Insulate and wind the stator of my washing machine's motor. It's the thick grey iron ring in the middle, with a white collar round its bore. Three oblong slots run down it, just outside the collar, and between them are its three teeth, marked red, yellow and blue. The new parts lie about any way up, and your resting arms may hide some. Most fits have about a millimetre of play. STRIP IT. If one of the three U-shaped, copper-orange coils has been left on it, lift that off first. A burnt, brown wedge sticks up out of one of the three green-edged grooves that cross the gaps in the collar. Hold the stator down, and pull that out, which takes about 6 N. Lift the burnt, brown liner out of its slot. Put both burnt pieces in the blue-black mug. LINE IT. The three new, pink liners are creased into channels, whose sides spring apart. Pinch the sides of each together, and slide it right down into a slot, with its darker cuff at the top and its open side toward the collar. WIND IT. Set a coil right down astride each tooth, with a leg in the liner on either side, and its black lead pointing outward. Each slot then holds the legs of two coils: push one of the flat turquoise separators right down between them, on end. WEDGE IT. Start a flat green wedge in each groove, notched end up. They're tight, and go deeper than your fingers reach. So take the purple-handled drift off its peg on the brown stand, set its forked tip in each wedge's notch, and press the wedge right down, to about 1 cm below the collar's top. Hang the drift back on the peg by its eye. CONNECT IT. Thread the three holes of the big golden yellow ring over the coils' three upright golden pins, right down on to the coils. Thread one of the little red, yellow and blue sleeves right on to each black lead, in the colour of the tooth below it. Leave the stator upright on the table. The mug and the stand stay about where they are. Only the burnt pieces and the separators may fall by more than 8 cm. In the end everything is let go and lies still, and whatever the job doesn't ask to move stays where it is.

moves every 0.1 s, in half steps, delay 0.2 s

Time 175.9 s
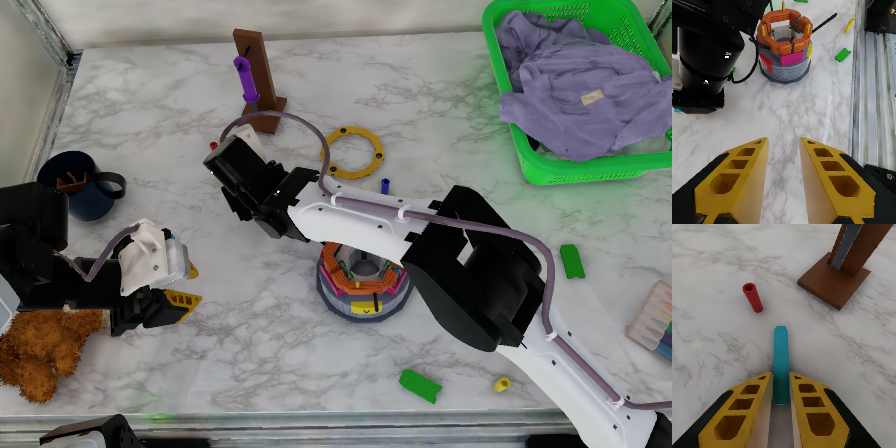C563 R457672360465570562588501548015 L452643302572567519526500403028

R502502500500500498487
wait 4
R503490497497500497490
R505478495
R503450497
R500424500500500502490
R499392494506492509490
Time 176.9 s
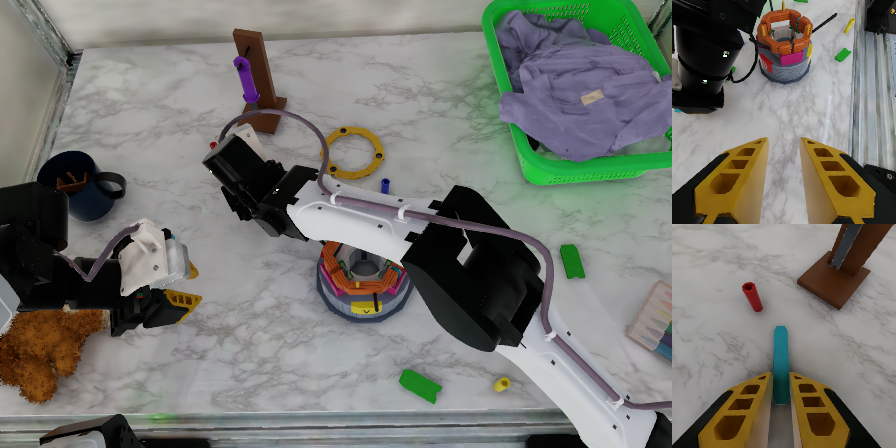C563 R458672360467572561588500548015 L452643302572567519526500403028

R495366489512484516490
R498318472527466529490 L502490508491494496500
R498268464543452543490 L504480516479486490500
R501242459555446553490 L509452539457470481500
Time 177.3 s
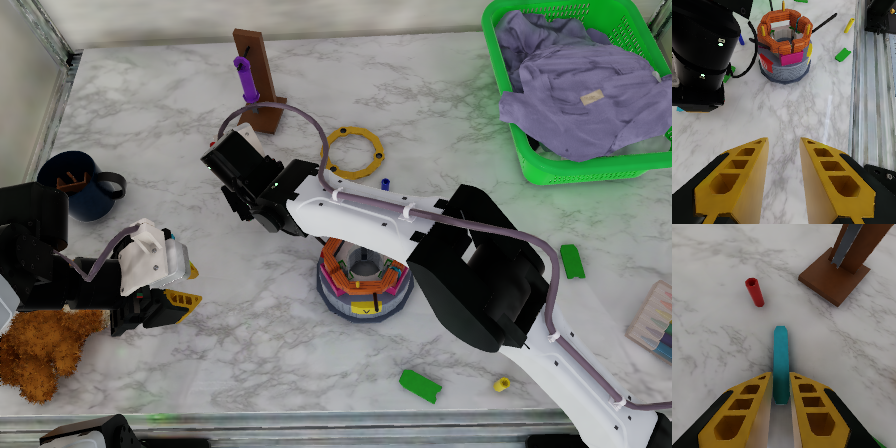C563 R460669356465574557585499553015 L452643302572567519526500403028

R497234462563446559490 L515424562436458474500
R502256454571446557490 L519404580425450468500
R510282444577446556490 L525398580416448466500
R518324436584446552490 L526400578414450467494
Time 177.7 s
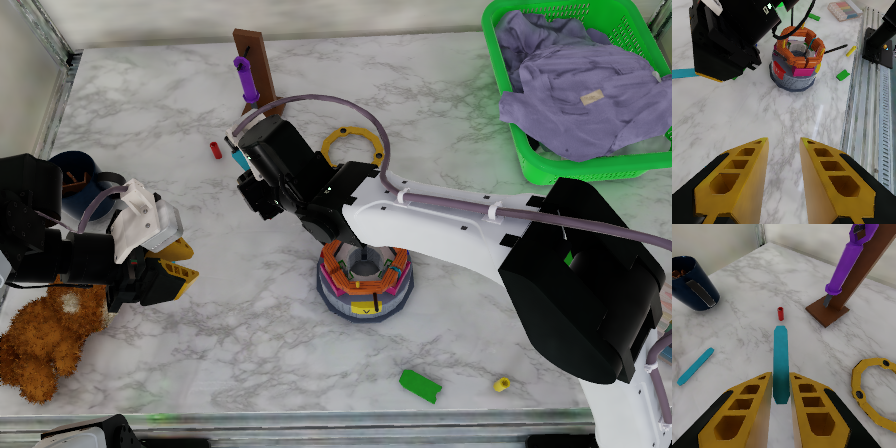C563 R464645349441556557570502571015 L452634312574564518541477412028

R527346430588448551490 L526402578415452469494
R531374431587454547490 L528416578428464474495
R536386434584460544490 L532430575442474479500
R527388447571470539490 L538466547458488487500
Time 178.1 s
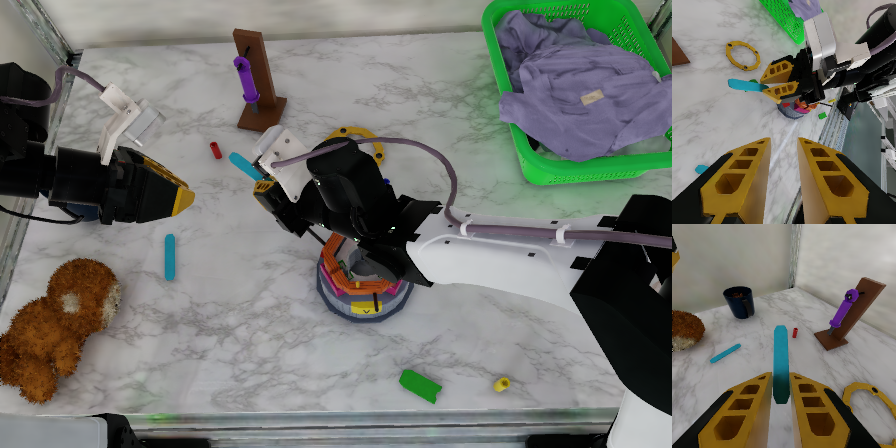C563 R470641340422534552552490585015 L453618328579559516554445436023

R524406455554478530490 L543496519472500492500
R517416469540486522490 L534510498480504494500
R510414479532490521490 L522508499487502497500
R507414484525494521490 L513506503491500498500
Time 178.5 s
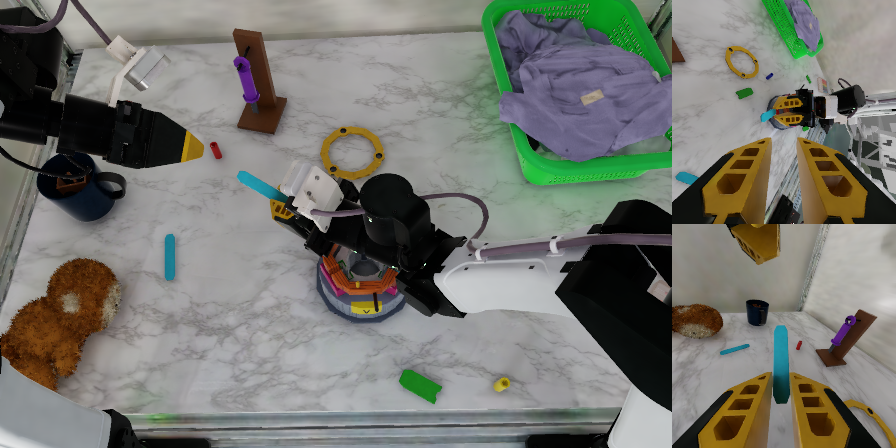C563 R474639335414517547543477587015 L458614334582557510553434447022

R507422486521494518490 L509506504491502498500
R507428486520496516490 L509506504493502497500
R509432486518496516490 L509506504495502497500
R507432488518498514490 L509502504
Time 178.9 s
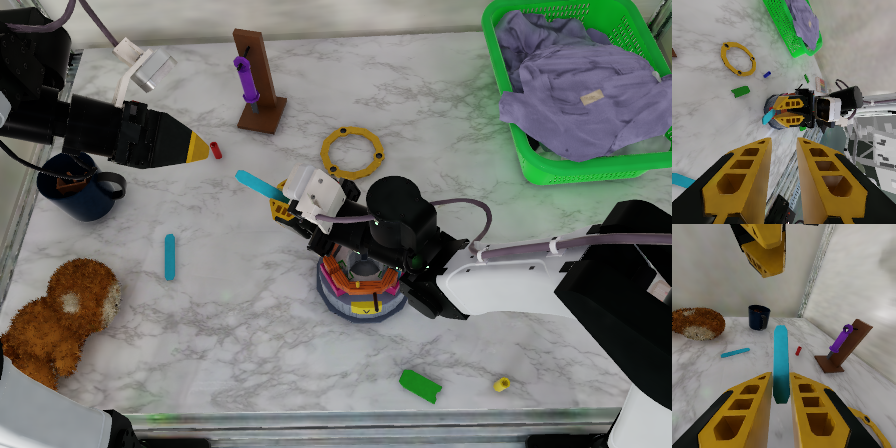C563 R473637334412513547542475587015 L458614334582557509553432449022

R504438493513498513490 L507498503
R503456497511498510490 L505498503
R501484498503500505490 L501498504
R500504502 L501498504
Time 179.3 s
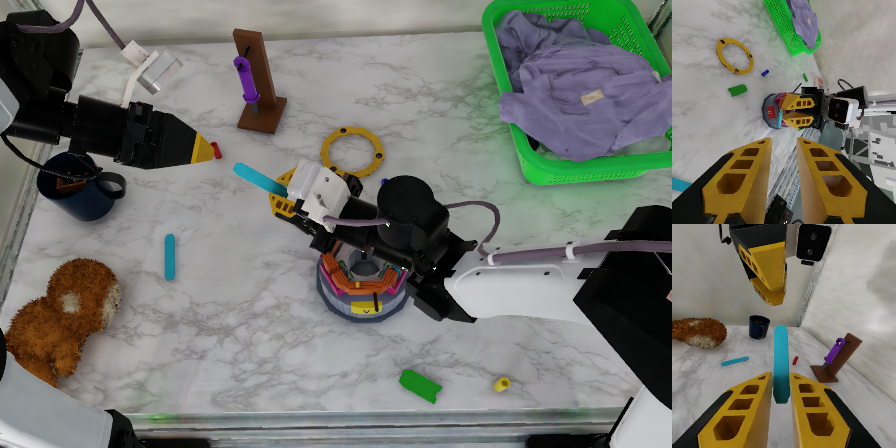C563 R474629333411505546543471586015 L460615334582556508552431450022

R500512502
R500512502
R500512502
R500512502
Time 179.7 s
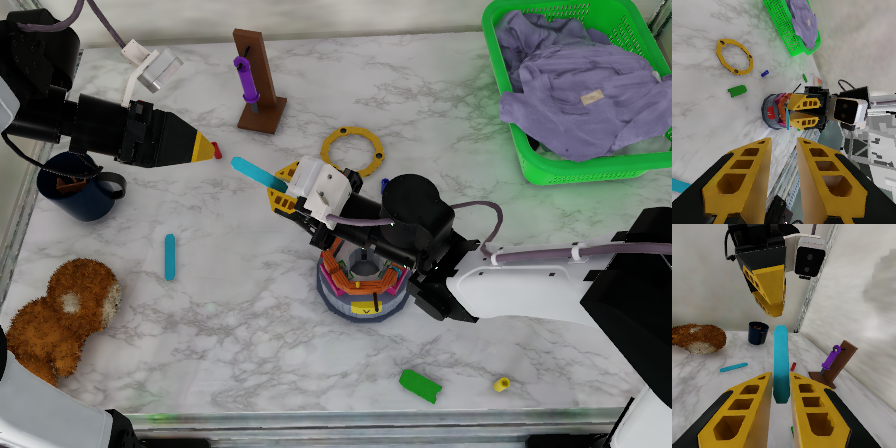C563 R474627333411502546543471585015 L460614334583556508552430450022

R500512502
R500510502
R500512502
R500510502
R498510500
R498510500 L510502506
R498508500 L521506511504500499500
R498508500 L532514513
R498508500 L534520513
R498508500 L530526503500498500500
R498508500 L524524497500500500500
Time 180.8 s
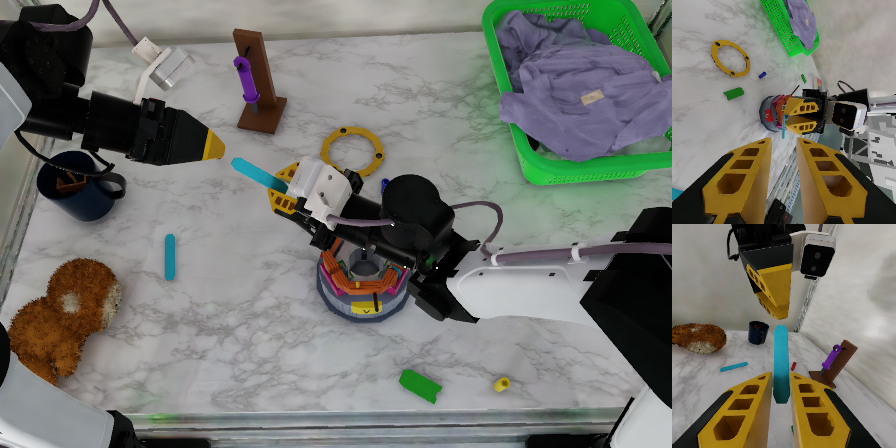C563 R474627333411502546543471585015 L464616335583556507551430449022

R500506502 L514514497
R500506502 L504506499
R500504502
R498504500 L497502497
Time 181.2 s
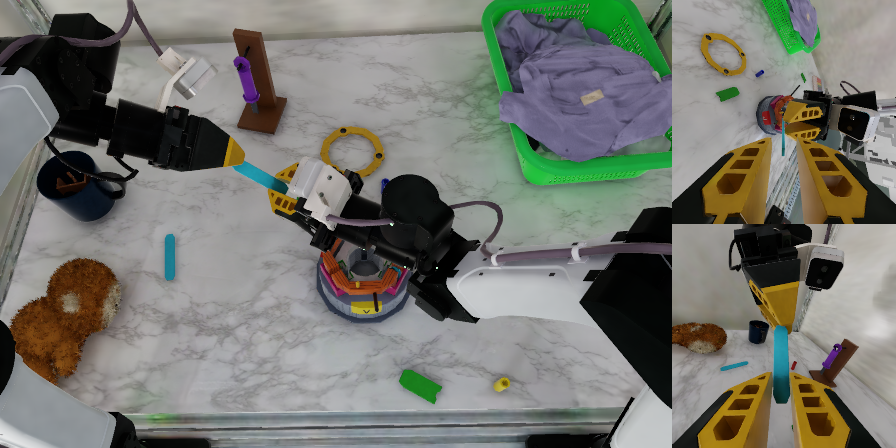C563 R474628333411503546543471585015 L468619335583555505550429451022

R498504500 L497502495
L497502495
L497498495
L497492497
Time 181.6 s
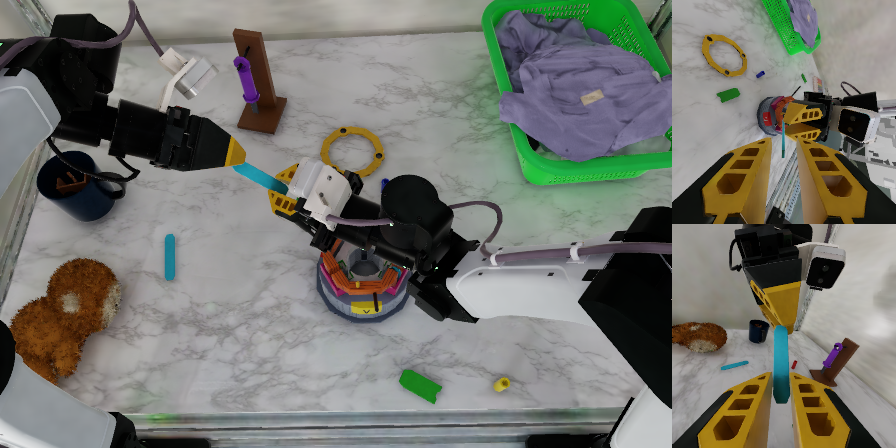C563 R474628333411503546543471586015 L468620335583555505550429451022

L498492499
L498496499
hold
L498504500
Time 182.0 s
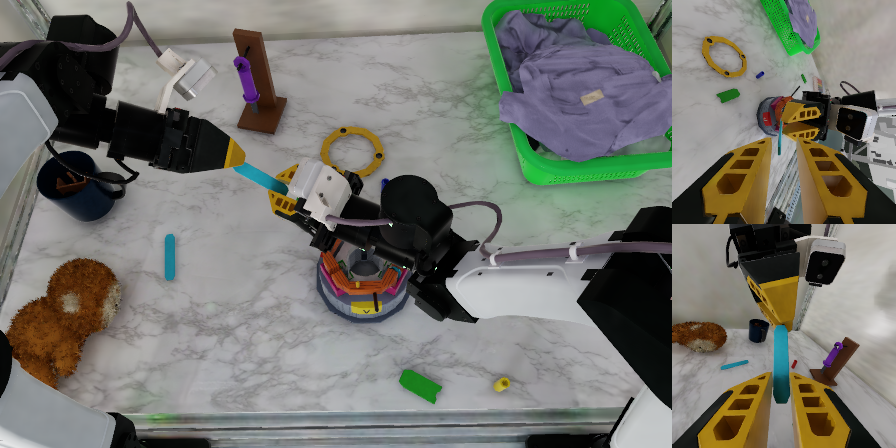C563 R474628333411503546543471586015 L468618335583555506550430449022

hold
L498502500498498500478
L498502500498498500478
L502500500498500499494
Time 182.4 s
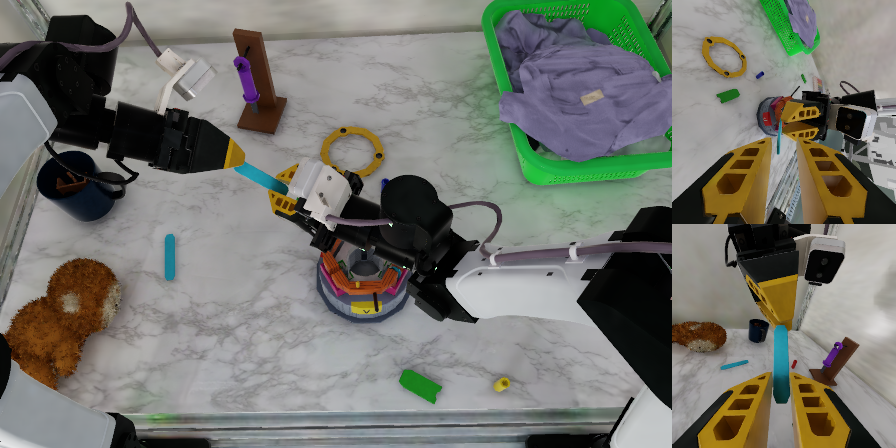C563 R474628333411503546543471585015 L467619335583556507551431449007

L503498495
L503498495
L503498495
L503498497
L504498499
L504498499
L503498497
L504498499
L502498500
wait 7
R500500500500500498514
R500500500500500498512
R500500500500500498509
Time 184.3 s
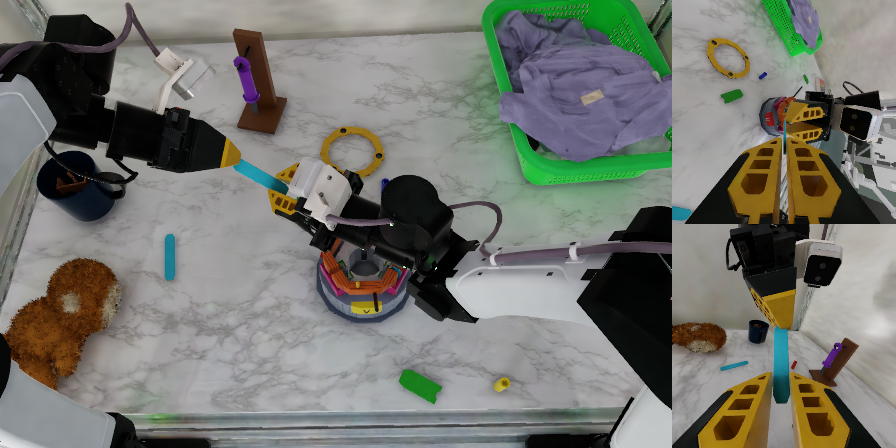C563 R474628333411503546543471585016 L467619335582556507551431449002

R500490500 L497506503
R500482500505500505500 L495510503502498508499
R500482500505498505500 L495510505502498508499
R516480490506498507500 L493510506502498508499
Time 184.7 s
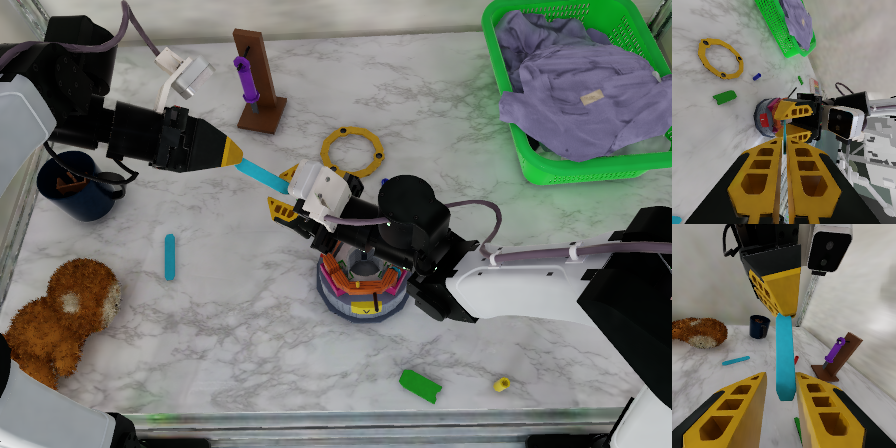C563 R474631333411507546543472586026 L468617334585553506548428450002

R530480481508498506500 L493508506502498508499
R545482473505498505500 L493508506502498508499
R558482468505500505500 L495506505503500505499
R556478468499502502500 L501508496501502514499
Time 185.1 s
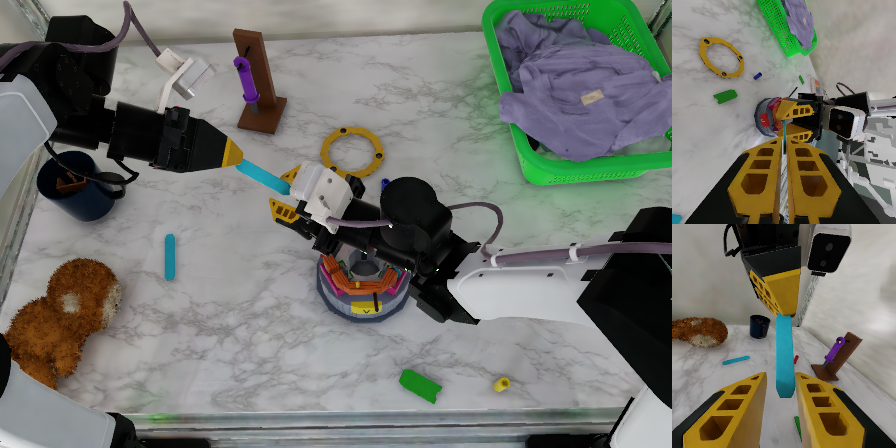C563 R476632332412507546543472586026 L468618334584554506549429450002

R550486468491502498500 L507512488499504523499
R571508453470508484500 L522518470502512545499
R598540436450516469500 L531522456502516563499
R621550420438522463500 L543520447511522573499
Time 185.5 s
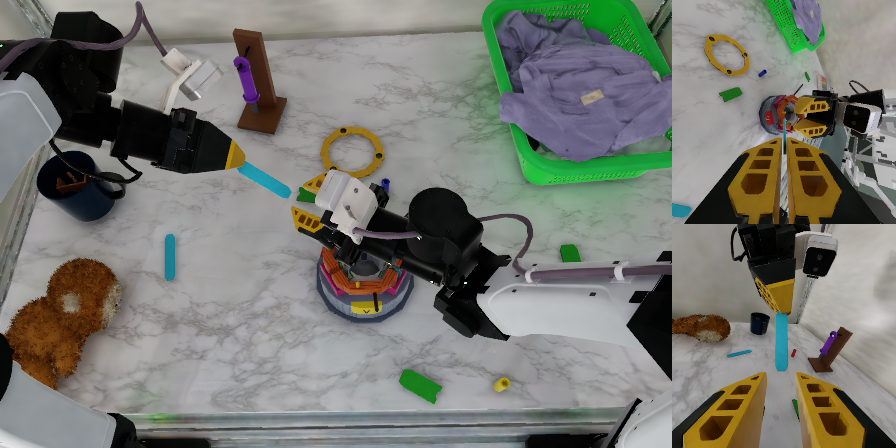C563 R484629327413510548544474586026 L470620334578563505555435447002

R630556414435524460500 L545518446520524576499
R631580412435526458500 L541516447527522572499
R633604409434526454500 L538512452535522570499
R629626408437526451500 L546506450540524558499
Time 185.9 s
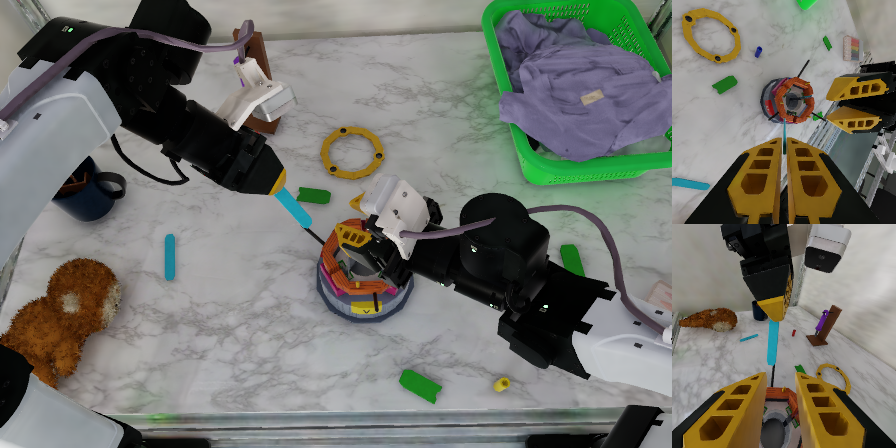C563 R501625317420529552551487585026 L483623324553585498561461431002

R625632409440524452500 L558500450544528549499
R614620416449520458500 L545508465538520532499
R604602425459518466500 L531512483534512521499
R578578439469514474500 L501522504522500513499
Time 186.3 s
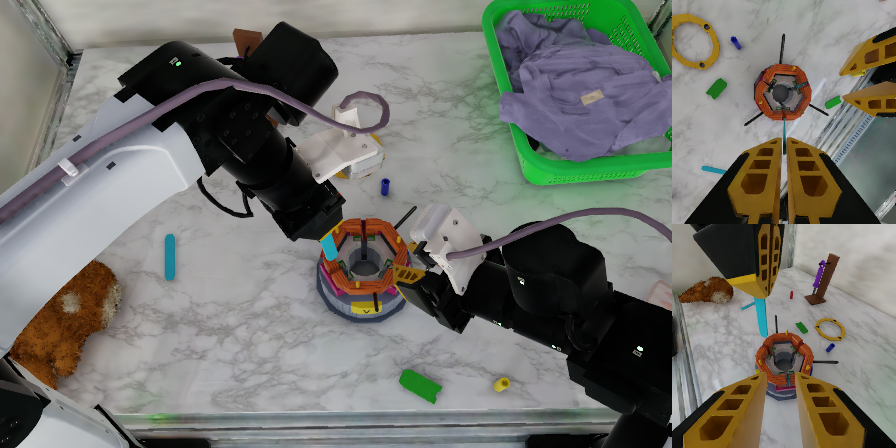C563 R516633307431551552558496582026 L495625313532595504552486416002

R557562452477510481500 L487530513514494509499
R536550469482506486500 L488518517511492504499
R526542478488506491500 L493504516512494497499
R519534483490504494500 L500492516513496495499
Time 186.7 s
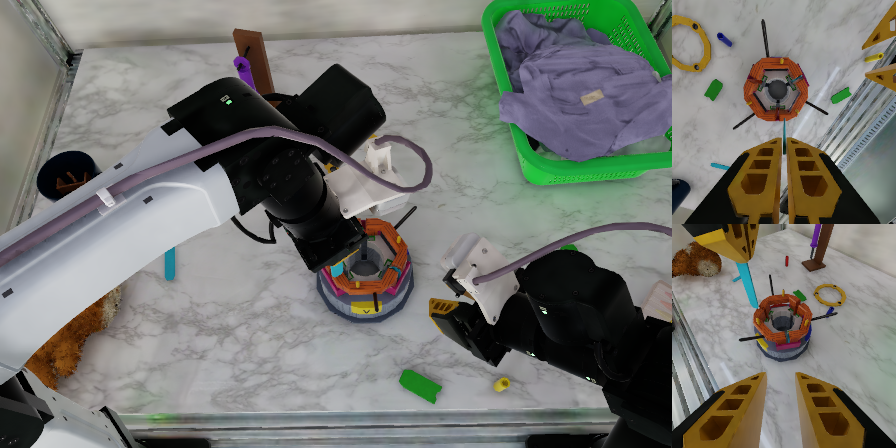C563 R526640299440564549562499578026 L496630309522597508549496413002

R515530486493502496500 L499492515511496495499
R511526487493502496500 L497490513511496495499
R511524487493502497500 L497490513511496495499
R510520489495502497500 L498490511509498496499
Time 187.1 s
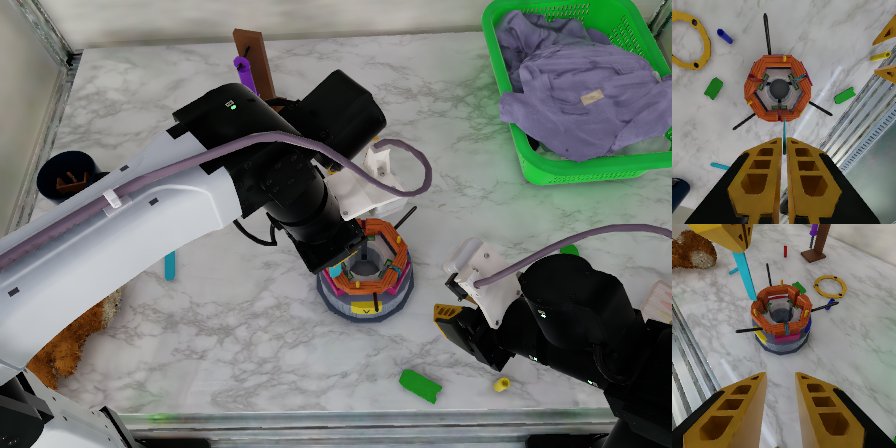C563 R527642298442566548563499578026 L496631310522597509550497413002

R506512492 L500490508507498496499
R501504498 L499496506
hold
hold
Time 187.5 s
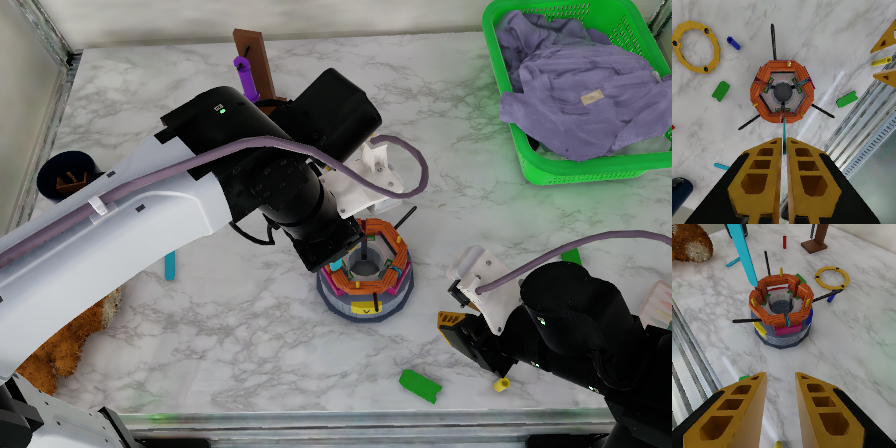C563 R529645297443567547564500577026 L496629311524596514550500414002

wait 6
L498502500
L498504500498500500499
L498504500
L498506500497500503499
L498506500
L498504500
L498504500
L498504500
L498504500
L498504500
L498504500
L498504500
L498504500
hold
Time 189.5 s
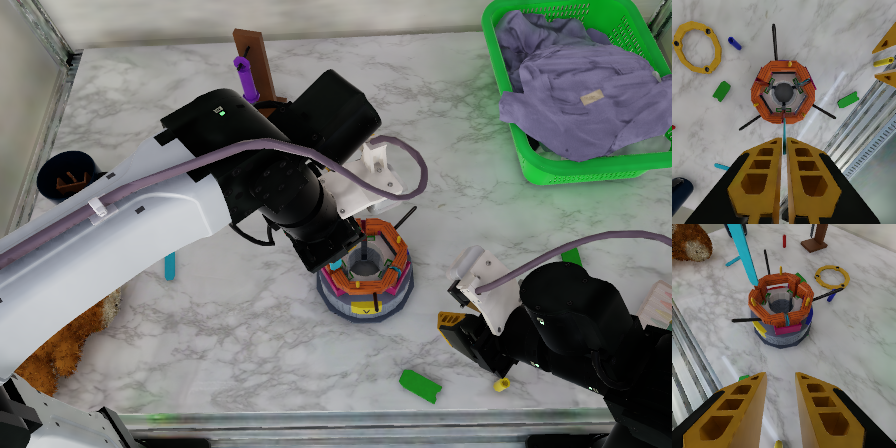C563 R529645297443568547564500577026 L496630311524596514550500414002

hold
hold
hold
hold
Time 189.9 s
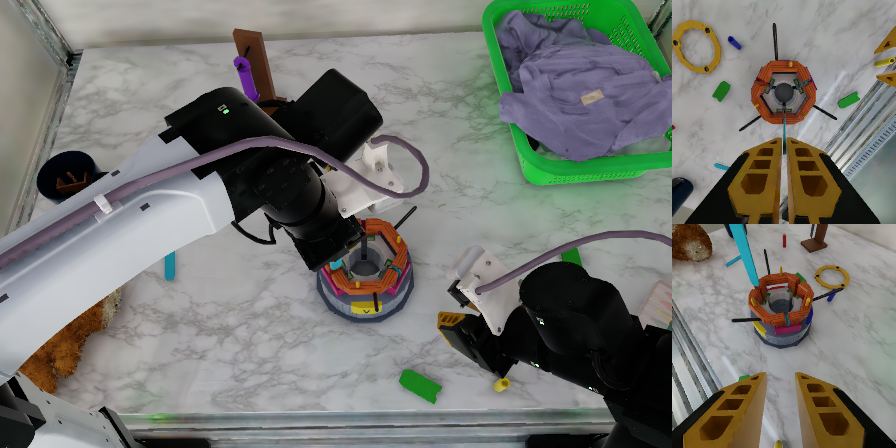C563 R529645297443568547564500577026 L496630311523596513551500414002

hold
L499500502
hold
L499500502502500500499
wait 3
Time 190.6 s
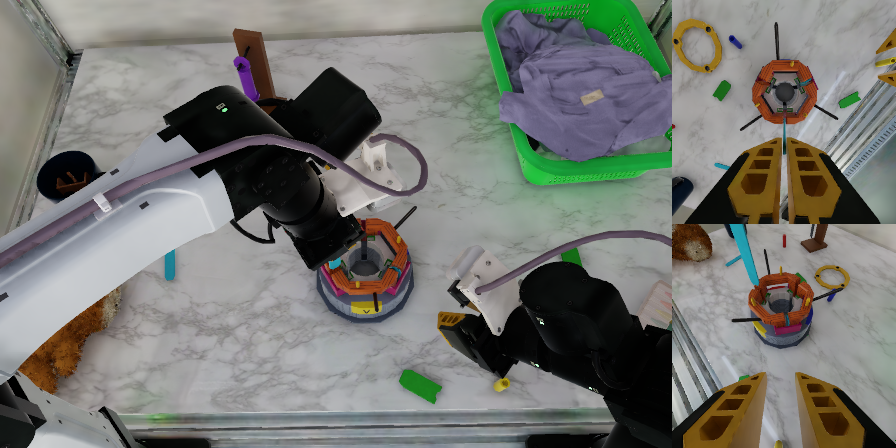C563 R529645297443568547564500577026 L496630311523596513551500414002

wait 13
L502504501500500500499
L505512503499500502499
L507520503497500505499
L509526504495500505499
L508524506495500505499
L506524507495498505499
L508522506
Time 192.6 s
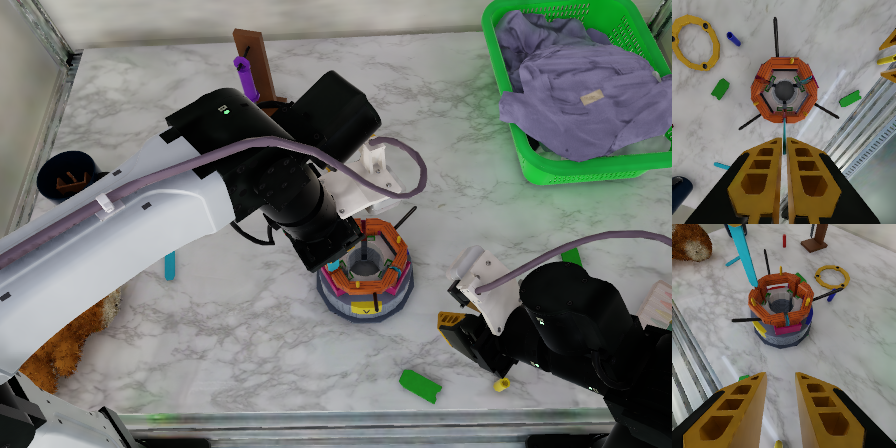C563 R529645297443568547564500577026 L496631311522597512551499414002

L507518504
L507518504
L506518507
L506514507
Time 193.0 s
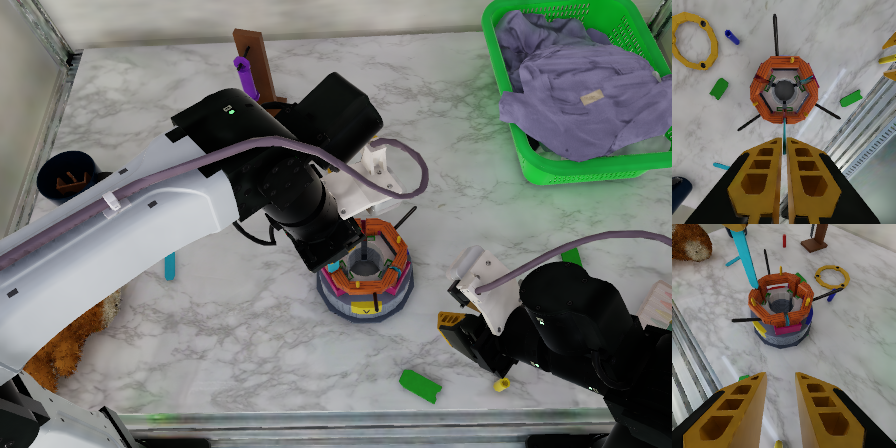C563 R529645297443568547564500577026 L496632311521597512551499414002

L505506505
L505498503
L503494503
L503494503
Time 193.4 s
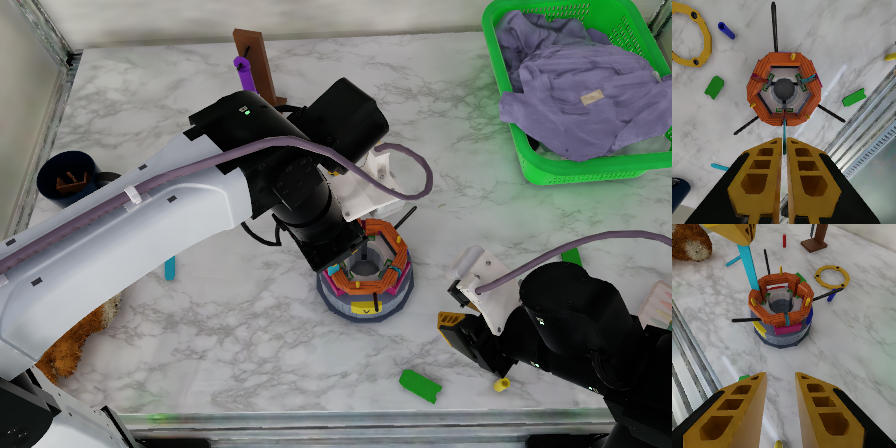C563 R529645297443568547564500577026 L496635312519598510551498414002

L503494503
L503494503
L503494503
L503494503
L503494503
L503494503
L502496501
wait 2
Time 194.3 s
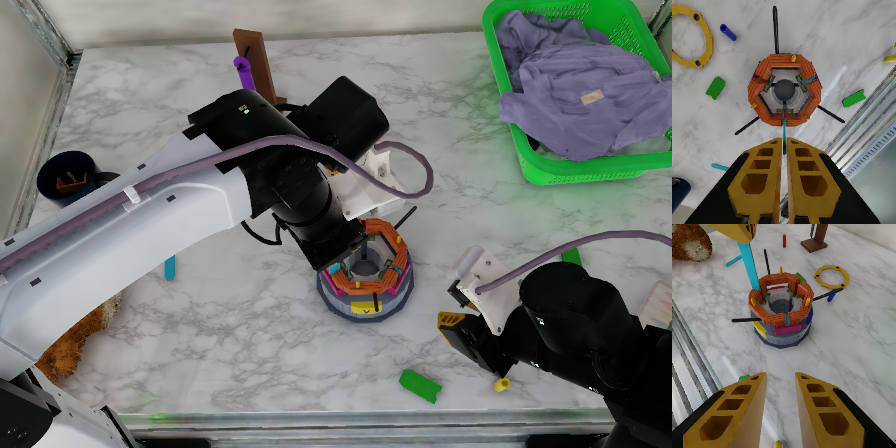C563 R529645297443568547564500577026 L496634312520597510551499414002

hold
L502506501
L505514503499502502499
L505520503
L505528503495502505499
L504526501495502505499
L502522500495502505499
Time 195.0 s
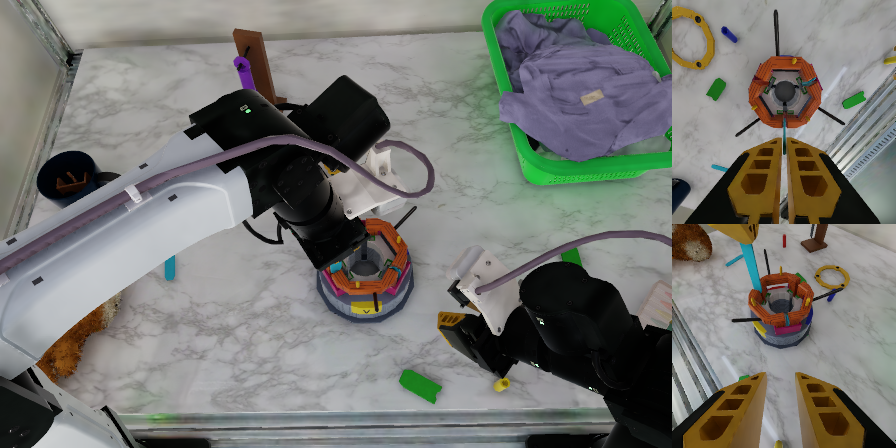C563 R529645297443568547564500577026 L497635312520597511551499414002

L502514500
L500510498
L500510498
L500508498
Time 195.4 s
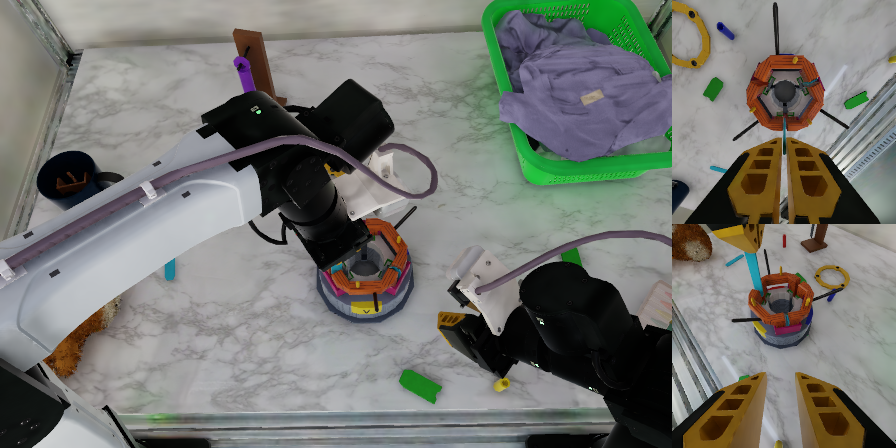C563 R529645297443568547564500577026 L497637313519598509551498414002

L500508498
L500508498
L500504498
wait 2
L505510503506500492499
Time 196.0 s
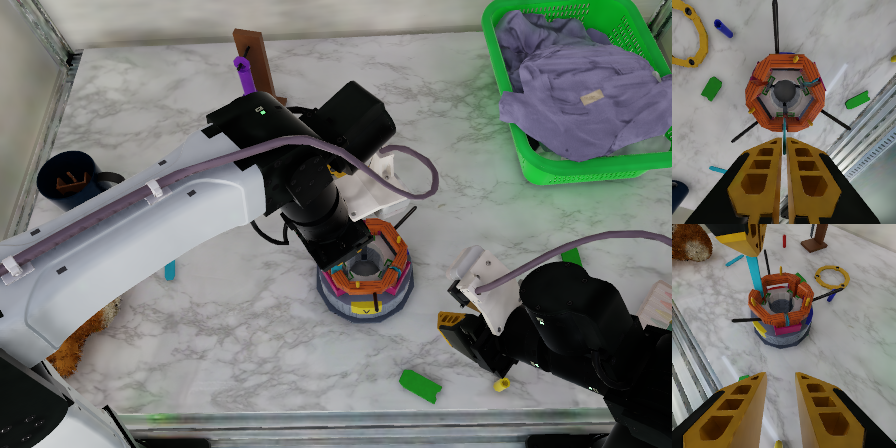C563 R529645297443568547564500577026 L497638313518598509551498414002

L510518508515500484499
L505540503513500485499
L500542500513500487499
L498532500511500487499
L495530497508500492499
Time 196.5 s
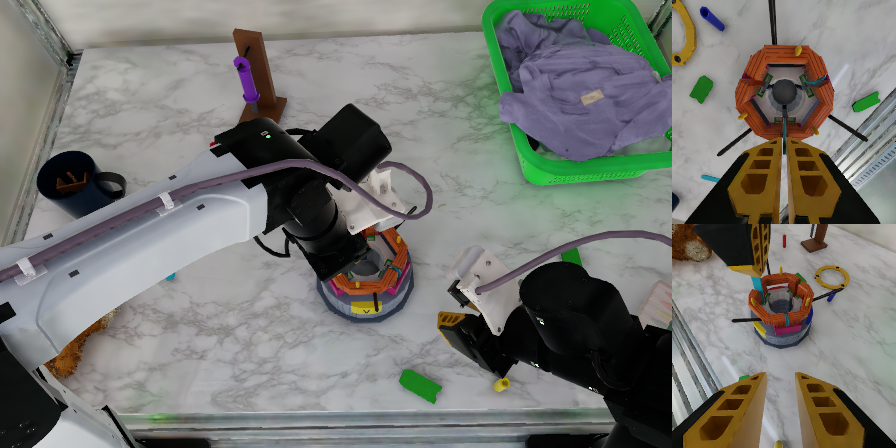C563 R529645297443568547564500577026 L497645312519598509551498414002

L495510497506500492499
L495506497503500495499
L495506497
L495506497
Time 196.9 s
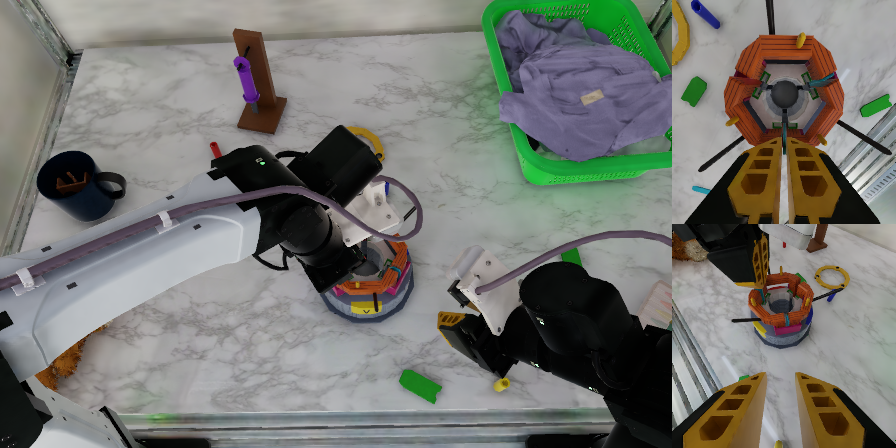C563 R529645297443568547564500577026 L496649312522597512551499414002

L495506497502502500515
L495506497502502500515
L495508497502502500511
L492508502
L492508502
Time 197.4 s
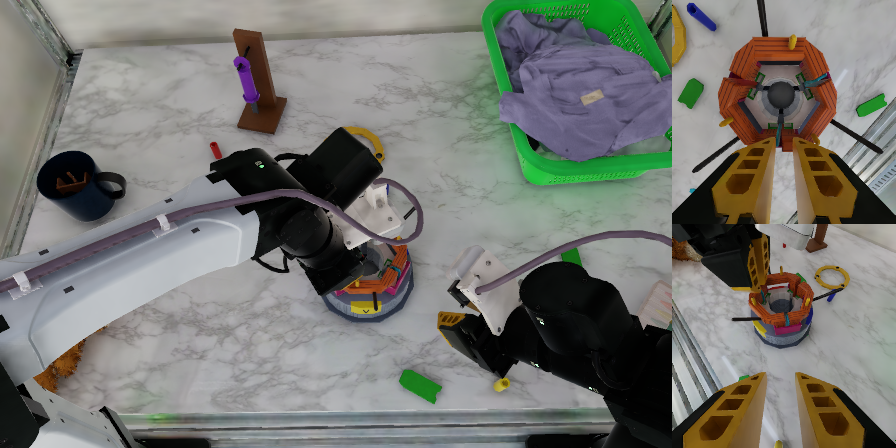C563 R529645297443568547564500577026 L497649311524596512550498414015

L492508502
L492508502
L492508502
L492508502
